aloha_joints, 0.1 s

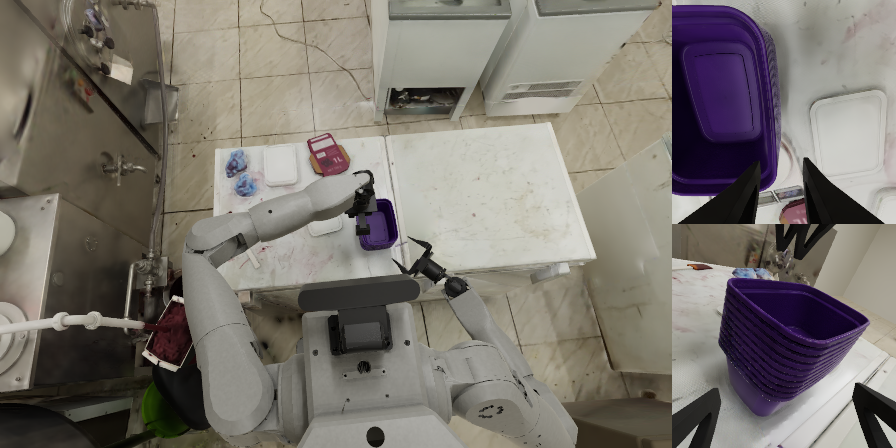R joints 33 -37 4 109 -8 23 22, 392 -213 113, 70 70 -11, 69 -64 33, 89. L joints 66 22 -86 -94 -23 -19 87, 507 -69 189, -2 2 -100, 1 100 2, 29. Camera 62 35 1331, 34 -2 -94, -9 -100 -1
[1.160, 0.389, -1.505, -1.644, -0.400, -0.333, 1.524, 0.32, 0.576, -0.650, 0.075, 1.896, -0.138, 0.399, 0.387, 0.99]

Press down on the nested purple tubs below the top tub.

[1.162, 0.386, -1.502, -1.651, -0.408, -0.328, 1.517, 0.32, 0.576, -0.650, 0.075, 1.896, -0.138, 0.399, 0.387, 0.99]
